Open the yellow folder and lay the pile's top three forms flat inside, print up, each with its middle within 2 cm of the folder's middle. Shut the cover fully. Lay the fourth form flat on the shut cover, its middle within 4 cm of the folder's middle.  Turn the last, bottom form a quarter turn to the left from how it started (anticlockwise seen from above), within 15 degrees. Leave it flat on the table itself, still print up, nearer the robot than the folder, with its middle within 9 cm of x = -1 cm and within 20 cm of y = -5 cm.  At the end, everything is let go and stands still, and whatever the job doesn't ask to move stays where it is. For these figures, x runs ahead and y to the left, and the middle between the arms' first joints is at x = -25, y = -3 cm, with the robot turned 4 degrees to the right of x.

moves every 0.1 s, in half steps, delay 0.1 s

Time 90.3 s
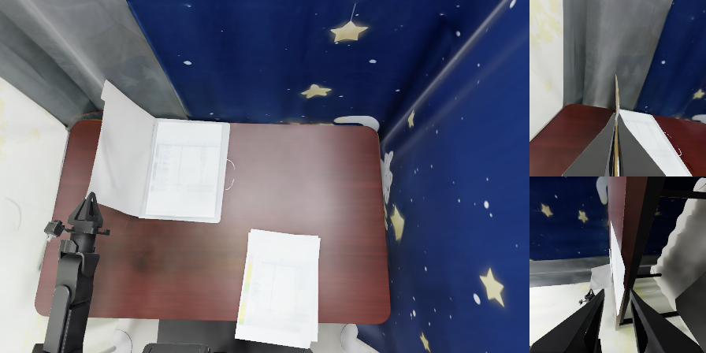C574 R530766205477514596503599486036e563698126 L394718302510493599596476489002e369732181

R502502500500500500490
R502502500500500500490
R502502500500498500490
R502502500500498500490
R502502498500500500492
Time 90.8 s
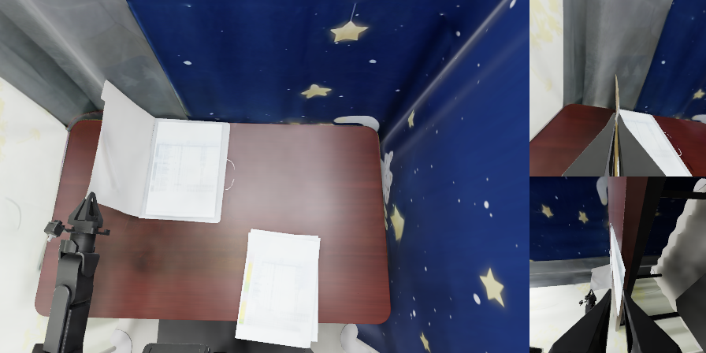C574 R530766205477514596503599486016e563698127 L394718302510493599596476489002e369732181

R498502498498500500493
R498502498498500500495
R498502498500500500495
hold
hold
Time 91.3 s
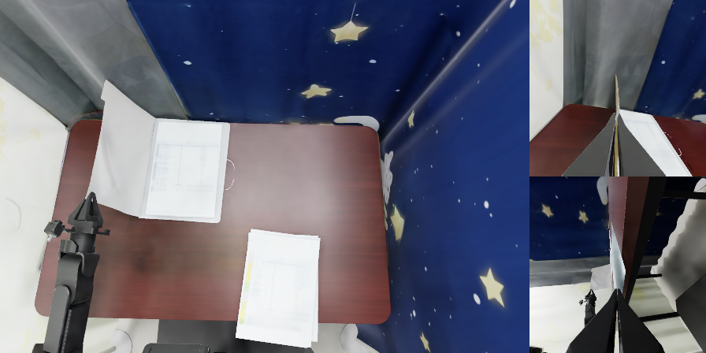C574 R530766205477514596503599486000e563698127 L394718302510493599596476489002e369732181

hold
hold
R498500498500500500505
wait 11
R500490500504500500500
R500480500510500503500
R502472498514500504500
R502472498512500501500
R502468498508500501500
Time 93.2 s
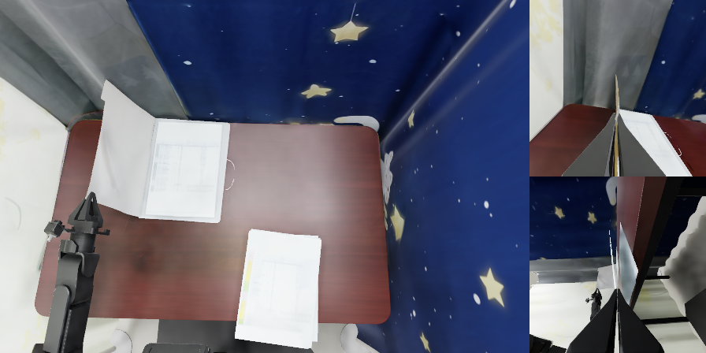C574 R530762206477506597501600494000e563698126 L394718302510493599596476489002e369732181

R500458500506500501500
R500448498506500501500
R500442500508498501500
R502460504506498501500
R502476504
